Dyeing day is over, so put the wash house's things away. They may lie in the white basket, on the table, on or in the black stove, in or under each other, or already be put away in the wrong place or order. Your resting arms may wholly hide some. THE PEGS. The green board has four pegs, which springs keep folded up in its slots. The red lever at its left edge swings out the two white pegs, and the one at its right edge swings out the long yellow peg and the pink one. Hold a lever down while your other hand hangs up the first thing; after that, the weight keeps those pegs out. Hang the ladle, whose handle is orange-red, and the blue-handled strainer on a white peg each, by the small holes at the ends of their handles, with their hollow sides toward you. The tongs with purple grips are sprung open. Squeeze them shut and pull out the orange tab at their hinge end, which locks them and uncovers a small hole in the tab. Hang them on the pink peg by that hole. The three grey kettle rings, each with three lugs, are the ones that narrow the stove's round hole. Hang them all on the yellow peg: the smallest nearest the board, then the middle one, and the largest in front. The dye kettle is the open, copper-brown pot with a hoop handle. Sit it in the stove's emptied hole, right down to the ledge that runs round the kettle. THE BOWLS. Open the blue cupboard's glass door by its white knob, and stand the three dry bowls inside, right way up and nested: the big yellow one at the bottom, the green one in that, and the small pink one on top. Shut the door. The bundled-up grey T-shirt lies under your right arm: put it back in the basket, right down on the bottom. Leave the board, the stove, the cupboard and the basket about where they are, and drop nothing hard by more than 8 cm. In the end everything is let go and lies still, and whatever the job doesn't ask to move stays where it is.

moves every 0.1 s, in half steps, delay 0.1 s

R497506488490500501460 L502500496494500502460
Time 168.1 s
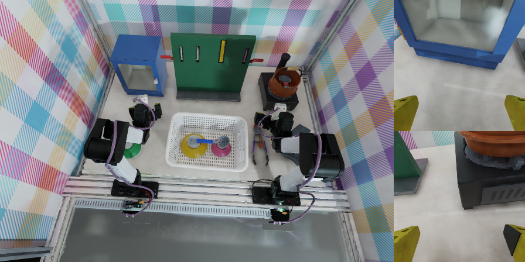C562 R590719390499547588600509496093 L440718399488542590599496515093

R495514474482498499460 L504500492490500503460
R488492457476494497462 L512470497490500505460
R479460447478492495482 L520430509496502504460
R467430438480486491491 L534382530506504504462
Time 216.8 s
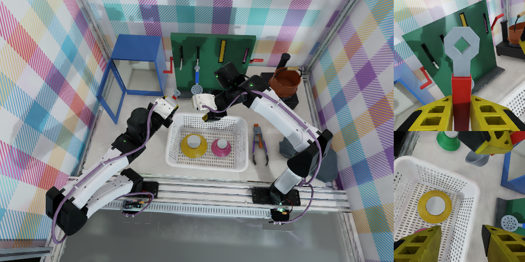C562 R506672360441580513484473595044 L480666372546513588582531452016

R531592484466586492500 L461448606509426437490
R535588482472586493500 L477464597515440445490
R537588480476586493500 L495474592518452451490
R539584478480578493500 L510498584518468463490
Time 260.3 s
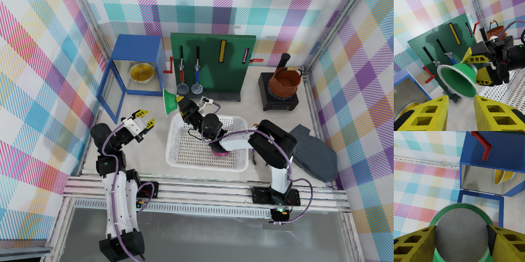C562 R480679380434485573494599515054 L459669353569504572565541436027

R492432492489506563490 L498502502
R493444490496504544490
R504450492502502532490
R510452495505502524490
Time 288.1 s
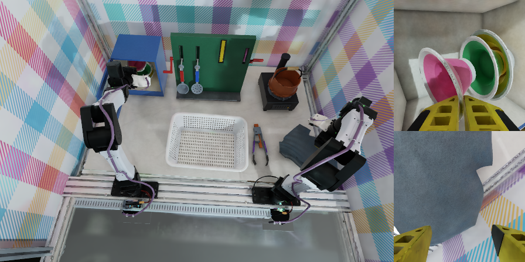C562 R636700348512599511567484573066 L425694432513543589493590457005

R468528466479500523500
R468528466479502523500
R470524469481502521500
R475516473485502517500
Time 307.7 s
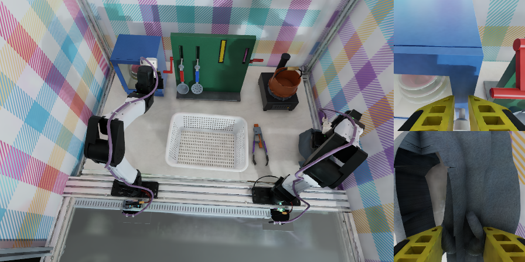C562 R640717345514599508596488474037 L454685422501537593600500499014

R477538485491498510490 L496492508506498500500
R473534483491498512490 L494490498506496500500
R471532481489498515490 L491488488504496500500
R469520480487498517490 L494486460500498500500
R469508480487498517490 L495486432496498500500
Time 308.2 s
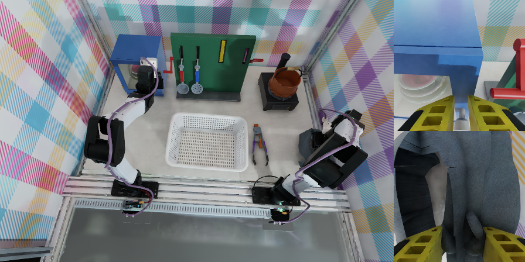C562 R640717345514599508596488474037 L454685422500537593600500500014

R469496480487498517490 L495498396484504503500
R467484480485498519490 L498516374468508504500
R467472480485498519490 L487544362444516505500
R467460482487498519490 L481570357422524506500
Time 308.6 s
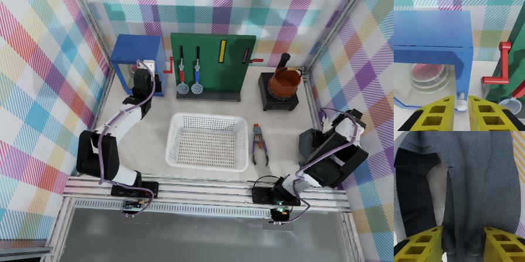C562 R640716345512599506596489474037 L453678411501537593600500499014

R467452486489498517490 L471584357408526507500
R469446490491498514490 L465572362406528505500
R470436494495498510490 L470548389428522502500
R470426496496498508490 L482532415448518501500
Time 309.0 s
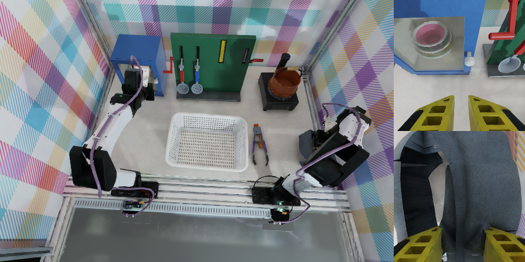C562 R637711343507600500596493475037 L448682398504564576600501493014

R468416498498498506490 L495526438466514498500
R466406500 L502518458478512497500
R464394504506494500490 L502518468484510497500
R462386508512492493490 L503516472486508497500
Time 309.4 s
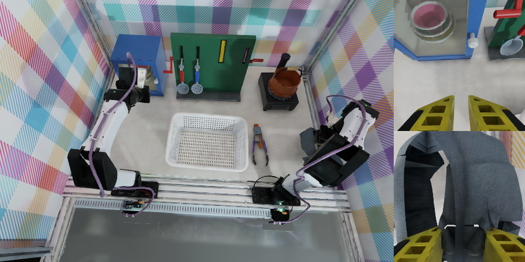C562 R636702343505600499597495475037 L446683393506573568600501490014

R459376514521488487490 L503516472488508497500
R455364518527484481490 L503516472488508497500
R441372525531474480490 L503514472488508497500
R430384532529466482490 L503516472488508497500
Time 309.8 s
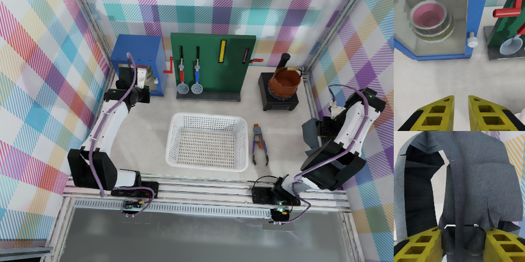C562 R632687347512599508598490480037 L446683392506573568599501490014

R408412537523456489490 L503514476488506499500
R396426543522450491490 L503508480492506498500
R388438544520444493490 L503504486
R386438542522442493490 L502498492
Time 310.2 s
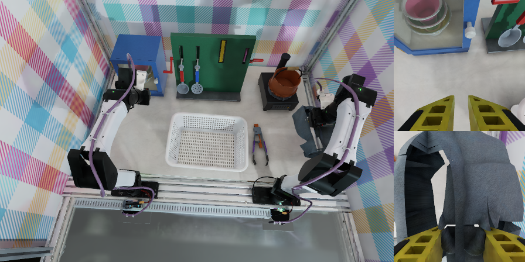C562 R618678354514597518599486501037 L446685390509577564599499487014

R384440534522442495490 L500496496
R379442528522440495490 L500494498
R375446518518440497490
R374450512518440499490
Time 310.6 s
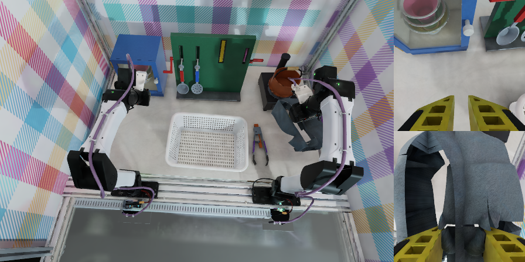C562 R597674361507597525592484535037 L446684389510577564599499486014

R376452506516442501490
R376458504514442501490
R376462500512444501490
R376470498510444501490
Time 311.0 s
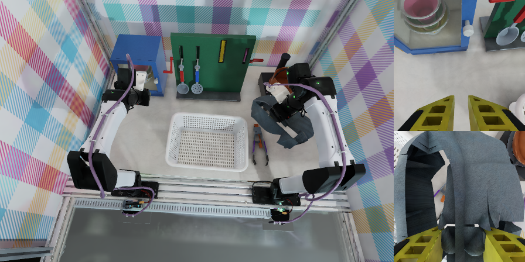C562 R576671362499596529577483561037 L446684389510577564599499486014

R376478494508446502490
R375480492508446502490
R377478488508448504490
R377476488508448504490
